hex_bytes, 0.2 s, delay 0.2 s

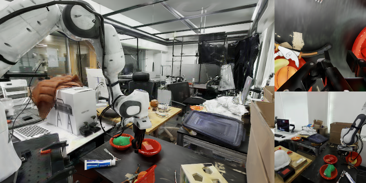R 3 473 678, -7 100 3, 42 0 91, 36. Camera 577, 0 20 98, 100 0 0

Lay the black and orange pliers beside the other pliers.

8F05DB85083C7C35CC963
